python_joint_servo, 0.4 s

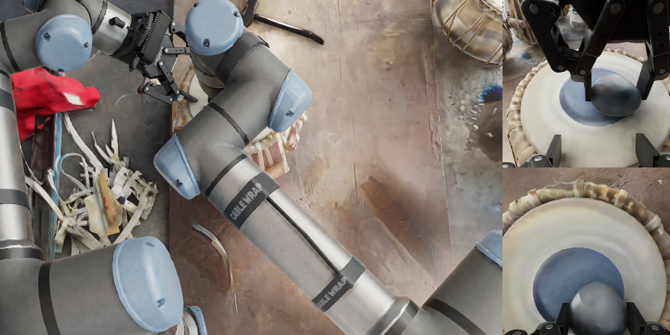R joints -34 -111 -68 -89 88 155, 489 154 311, 5 0 -100, -98 17 -5, 55. L joints -64 -99 -88 -117 49 140, 519 206 299, -10 -78 -62, -98 17 -6, 70. Camera 95 38 1368, 26 5 -97, 17 -98 0
right.servo_j([-0.598, -1.946, -1.180, -1.556, 1.528, 2.710])
right.gripper.move(0.055)
left.servo_j([-1.125, -1.734, -1.541, -2.035, 0.849, 2.443])
left.gripper.move(0.070)

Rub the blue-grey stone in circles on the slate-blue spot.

right.servo_j([-0.629, -2.014, -1.081, -1.588, 1.530, 2.678])
right.gripper.move(0.054)
